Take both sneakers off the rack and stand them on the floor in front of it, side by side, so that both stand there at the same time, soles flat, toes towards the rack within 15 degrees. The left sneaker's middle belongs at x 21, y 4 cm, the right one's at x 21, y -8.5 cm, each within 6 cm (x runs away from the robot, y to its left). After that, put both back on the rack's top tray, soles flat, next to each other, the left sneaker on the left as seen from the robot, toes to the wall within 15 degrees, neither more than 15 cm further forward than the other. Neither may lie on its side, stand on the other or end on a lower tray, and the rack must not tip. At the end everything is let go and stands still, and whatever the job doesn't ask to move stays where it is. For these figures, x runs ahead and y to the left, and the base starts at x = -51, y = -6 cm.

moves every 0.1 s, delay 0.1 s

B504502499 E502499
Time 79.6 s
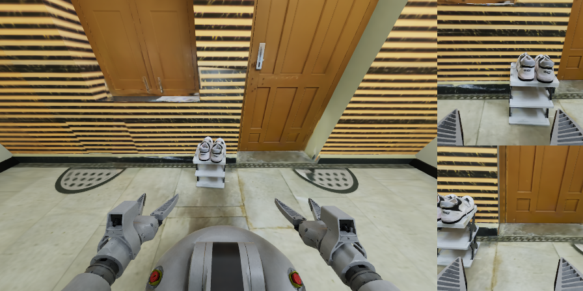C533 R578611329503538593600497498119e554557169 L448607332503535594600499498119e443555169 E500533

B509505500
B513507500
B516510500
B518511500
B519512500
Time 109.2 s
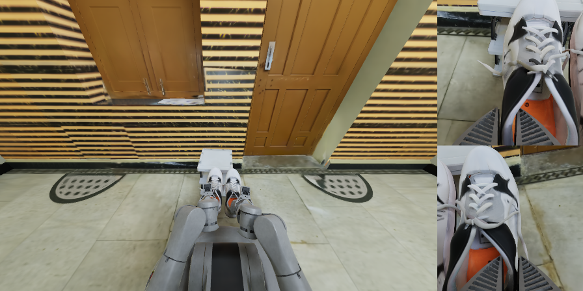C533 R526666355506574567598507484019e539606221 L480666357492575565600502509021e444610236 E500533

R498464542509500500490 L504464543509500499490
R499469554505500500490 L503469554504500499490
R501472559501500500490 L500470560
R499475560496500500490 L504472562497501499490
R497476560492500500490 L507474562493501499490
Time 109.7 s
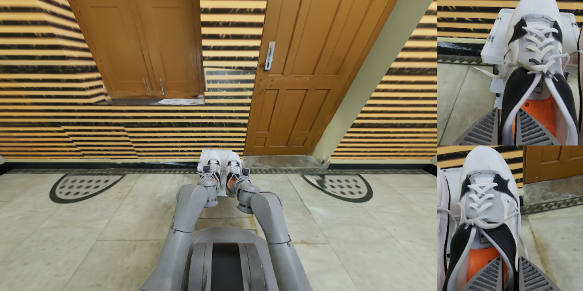C533 R527651380507569572598507484019e533603243 L479651382491571570599502510021e450606255 E500533

R496478559489499501490 L508475560490501499490
R493478558488499501490 L510474559488501499490
R492478554487499500490 L510475555487501499490
R492478551486498500490 L508475554487502499490
R493480539490498500490 L504478541491502500490
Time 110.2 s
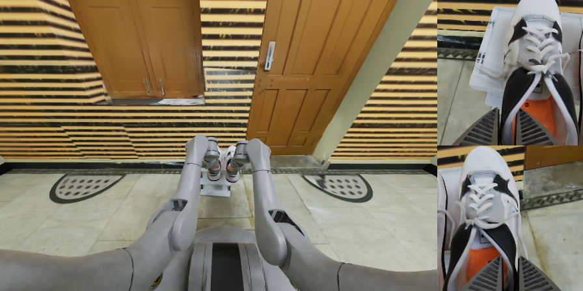C533 R527646406506585553598504482019e525585281 L480647407492586550599504510021e456587291 E500533

R497482528495499500490 L504478530495501500490
R500490514 L502486517
R502495506 L499491509
R501499501 L500495503
L500497502
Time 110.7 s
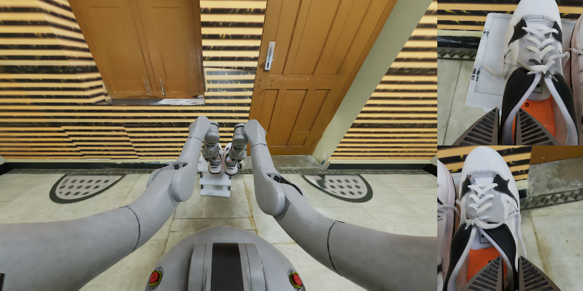C533 R526642413506587549598503483019e527571296 L481642415492589546600504509021e454571305 E500533

L500497502
L499497501
L500498501
hold
hold
hold
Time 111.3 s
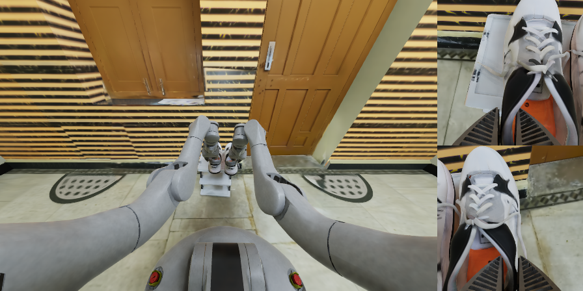C533 R526642413506587549598503483019e527572296 L481642415492588546600504509021e454571306 E500533

hold
B502502500
B506505500
B510508500
B513511500
B515513500
B516514500
B517514500
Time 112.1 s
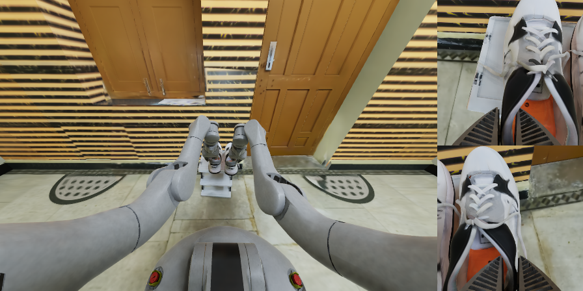C533 R529642422505587549599503484019e530571305 L484641424492588546599504509021e457571314 E500533

B517514500
B517514500
B517514500
B517514500
B517514500
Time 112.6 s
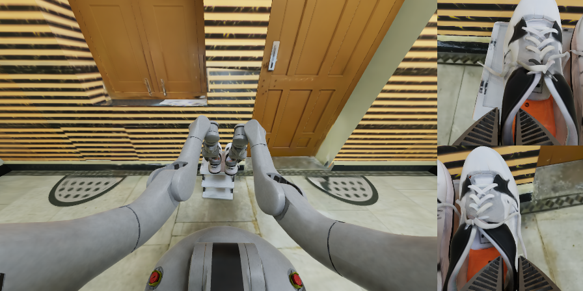C533 R533639416506587549598503483019e534569299 L488639418492588546600504509021e461569308 E500533

B517514500
B517514500
B517514500
B517513500
B517513500
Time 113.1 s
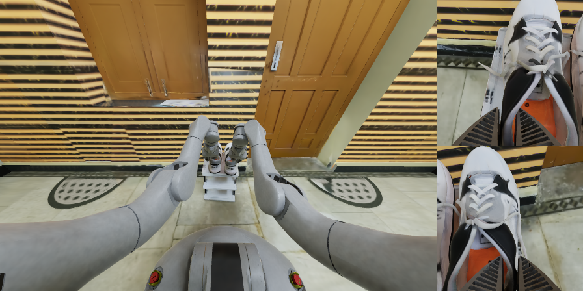C532 R529636421505587549599503484019e531566304 L484636423492588546599504510021e459565313 E500533

B517514500
B514511500
B510508500
B507505500
hold
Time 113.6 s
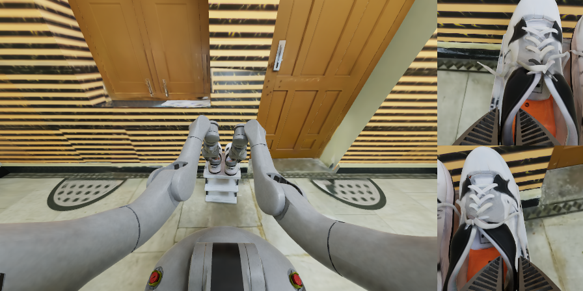C533 R531645418506587549599503483019e532574301 L486645420492588546599504509021e460574310 E500533

hold
hold
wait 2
R498502500497501500490 L501504500498501500490
R495505500494502500490 L501508499495502501490
R493505503494502499490 L500510500494502501490
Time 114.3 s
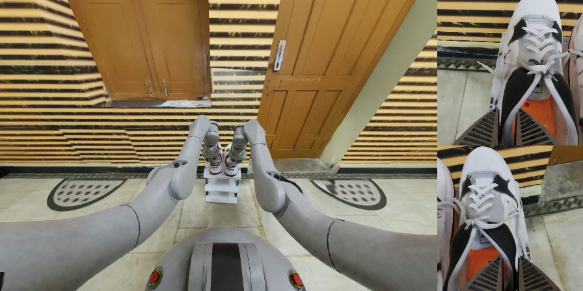C533 R530647413506589544598503481019e531571299 L486647416493590543600505507021e457570309 E500533

R493505504495502499490 L500510502494502501490
R497504503 L498507502497501501490
R500501503499500500490 L496501503499500501490
R502500502 L498501501e497489504
R501498502
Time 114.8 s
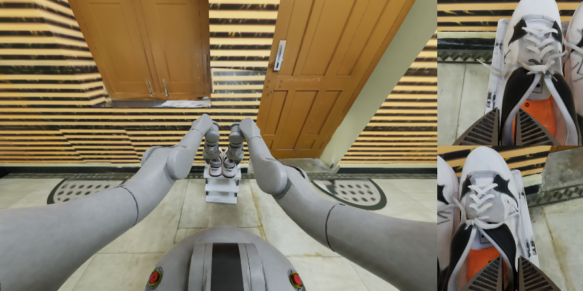C533 R528650414507592539598501479019e532563304 L486651416493592538600506505021e456559314 E500533

R501498501 L498499501
hold
hold
hold
hold
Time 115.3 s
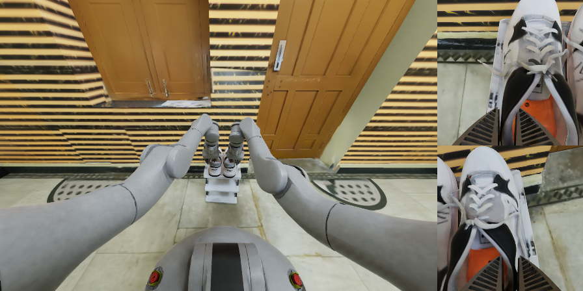C533 R528650414507592539598501480019e532563304 L485650416492592538600507505021e455558315 E500533

R500499501500500500533 L501499500500500500531
R500499500500500500533 L501499500500500500531
R500500500500500500527 L500500500500500500527
R500501499500500499505 L500501498500500500505
hold
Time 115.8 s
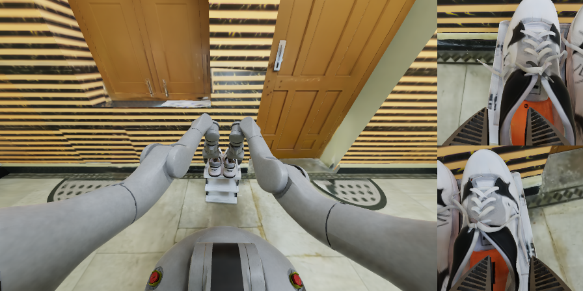C533 R528649415507591540598501479049e532563304 L485649417492592539600506505050e455558315 E500533

L500503497e499498500
L501502498e500496501
R500496499502499500500 L495494501502500500500
R500490499504498500500 L499488502504501500500
R499482497508496500500 L503485496508504500500
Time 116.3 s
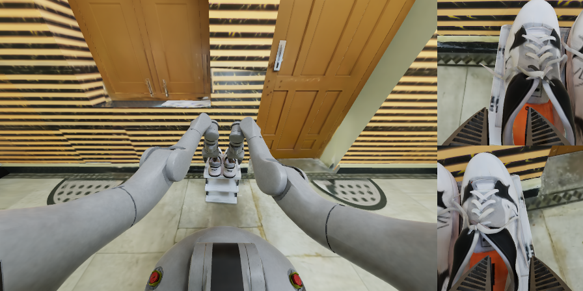C533 R528648415507590542598502480049e532566302 L485648417492591540600506505050e453562313 E500533

R497476496511495501500 L505479494511506499500
R497478492513490501500 L504480490513509497500
R499481491514486500500 L502483488514511497500
R514486489515483496500e560559473 L490489488516511498500
R518490488515482495500 L495491486516513497500
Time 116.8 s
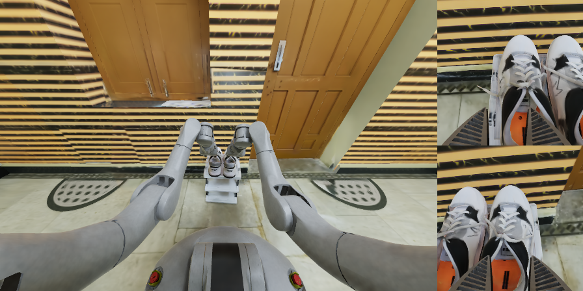C533 R525633414495577564600505501049e543588288 L485633416504577563600502492050e441584297 E500533

R519491481516485497525 L494493477516512497525
R521490474517489499525 L490493469516509497525
R523493461516494500522 L485498456515506497522
R526495454515498501512 L482501448514503498512e444512426
R519500461510499501506e549512440 L487507455509502499506e459504441
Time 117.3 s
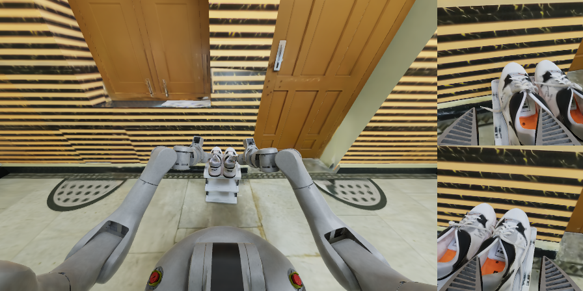C533 R532626403484557581598501519080e571605269 L479625406516556581598500480081e418596276 E500533

R514503471506499500500e536503457 L495511465505502499500
R506502485 L501509480
R502502494 L507510487
L508507493
R501497500 L508505494
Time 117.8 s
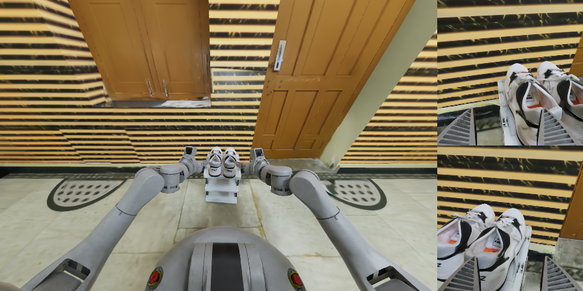C533 R537627393483551585598499520083e583609252 L474626396517549586598501480084e408597260 E500533

R501498500 L509505494
L509505494
L507505495
L504503497
L503501498
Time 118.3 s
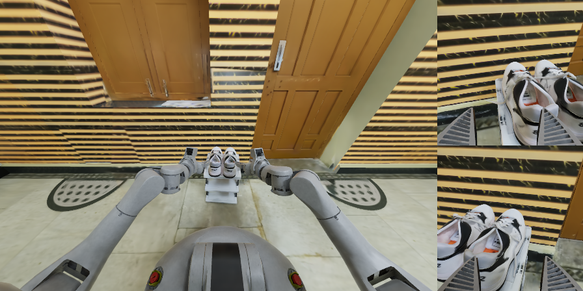C533 R537627393483550585598500520083e583608252 L475627395518549585598501479084e407597259 E500533

L502501499
hold
hold
hold
hold
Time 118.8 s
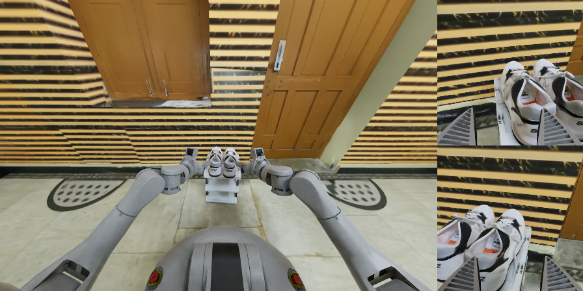C533 R537626393483550585598500520083e584608252 L476627395518549585598500479084e407597259 E500533

hold
hold
hold
hold
hold
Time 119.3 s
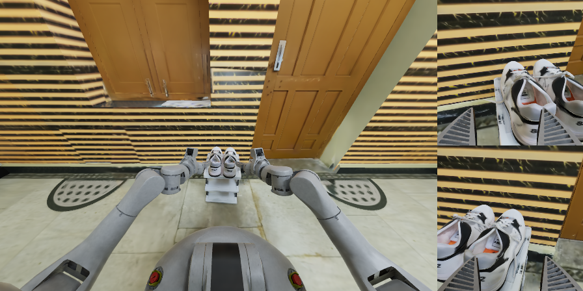C533 R537626393483550585598500520083e584608252 L476627395519549585598500479084e407597259 E500533

hold
hold
hold
hold
hold
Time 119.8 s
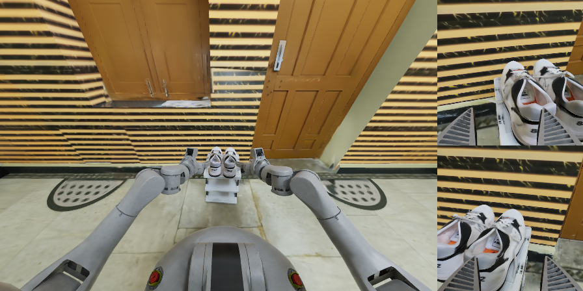C533 R537626393483550585598500520083e584608252 L476627395519549585598500479084e407597259 E500533

done
